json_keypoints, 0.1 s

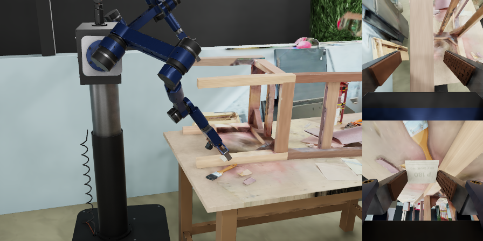R 506 -290 88, 56 13 -82, -23 97 -1, 54. L 458 213 433, 57 0 -82, 0 -100 0, 75. Base. Camera 98 -1853 842, 12 93 -34, 99 -13 0
{"right": {"points": [439.6, -305.6, 186.8, 515.0, -326.3, 88.5, 497.7, -254.3, 88.0]}, "left": {"points": [389.3, 213.0, 531.7, 458.1, 165.7, 433.2, 457.7, 261.1, 433.3]}, "base": [0.0, 0.0, 0.000]}

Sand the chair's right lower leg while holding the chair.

{"right": {"points": [444.7, -295.0, 185.8, 522.5, -316.4, 90.3, 508.1, -247.4, 89.1]}, "left": {"points": [389.7, 212.9, 530.5, 458.4, 165.6, 431.9, 458.1, 261.0, 432.1]}}
